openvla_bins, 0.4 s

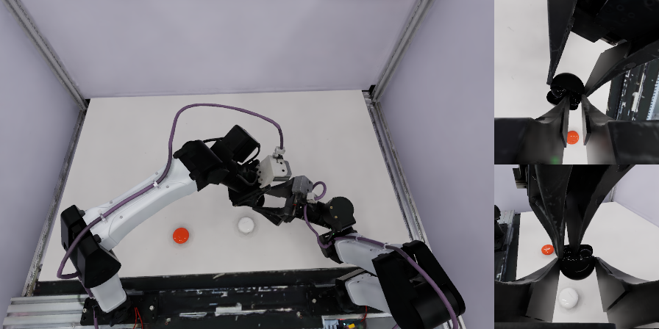R 35 91 785, -95 -31 2, 29 -84 45, 49. L 16 89 769, 59 39 71, 15 81 -57, 16. Camera 918, 0 -50 -86

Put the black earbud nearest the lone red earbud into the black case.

127 128 127 127 127 127 22 131 132 130 139 135 136 0
